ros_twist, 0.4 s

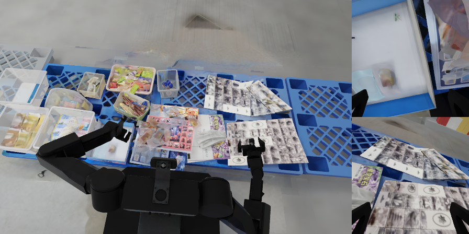R 378 -469 220, 94 -2 -33, 8 -95 30, 99. L 367 305 156, 10 -3 -99, -30 -95 0, 98. Camera -95 -41 1348, 46 1 -89, 7 -100 2

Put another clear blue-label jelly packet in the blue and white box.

right_twist: {linear: {x: 0.000, y: 0.000, z: 0.000}, angular: {x: 0.00, y: 0.00, z: 0.00}}
right_gripper: {position: 0.099}
left_twist: {linear: {x: 0.125, y: -0.244, z: 0.002}, angular: {x: -0.06, y: -0.06, z: -0.77}}
left_gripper: {position: 0.100}
